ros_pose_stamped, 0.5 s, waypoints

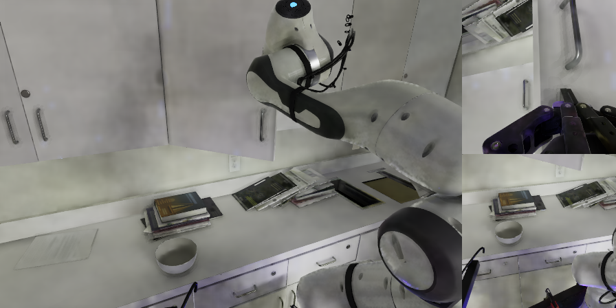R 413 -141 704, 60 -49 -63, 64 77 2, 0. Camera -178 493 837, 73 -59 -36, -63 -78 0
pose: {position: {x: 0.4127, y: -0.1405, z: 0.7040}, orientation: {x: 0.311, y: 0.847, z: -0.140, w: 0.408}}
gripper: {position: 0.0000}

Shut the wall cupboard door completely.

pose: {position: {x: 0.4588, y: -0.2069, z: 0.7057}, orientation: {x: 0.266, y: 0.852, z: -0.136, w: 0.430}}
